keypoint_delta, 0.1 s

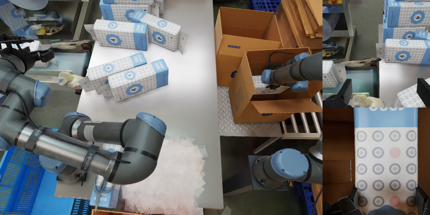R 662 1182 768, -20 96 19, -3 -20 98, 74. L -483 667 591, 4 52 85, 100 1 -5, 88. Camera 1415, -1 90 44, 100 1 0

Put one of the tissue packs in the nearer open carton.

R500517501499491539502507460
